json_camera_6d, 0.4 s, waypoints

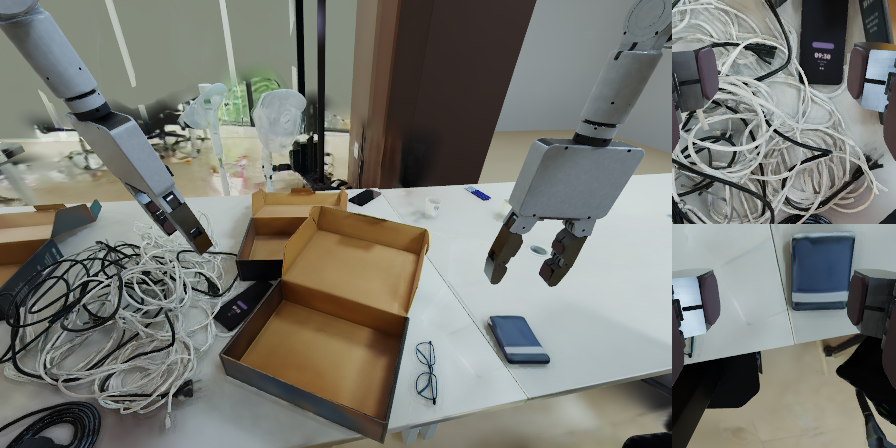R 385 109 607, -3 84 54, 100 6 -2, 101. L -328 30 640, 12 69 71, 81 34 -47, 102. Base. Camera 609, 3 -84 -54
{"right": {"position": [0.385, 0.109, 0.607], "rotation": [0.050, -0.541, 0.840, 0.998, 0.056, -0.023], "gripper": 0.101}, "left": {"position": [-0.328, 0.030, 0.640], "rotation": [0.572, -0.636, 0.518, 0.811, 0.344, -0.473], "gripper": 0.102}, "base": [0.000, 0.000, 0.000]}

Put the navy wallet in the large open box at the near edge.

{"right": {"position": [0.385, 0.109, 0.607], "rotation": [0.051, -0.542, 0.839, 0.998, 0.057, -0.024], "gripper": 0.101}, "left": {"position": [-0.328, 0.030, 0.640], "rotation": [0.573, -0.636, 0.518, 0.811, 0.345, -0.473], "gripper": 0.102}, "base": [0.016, 0.001, -0.004]}
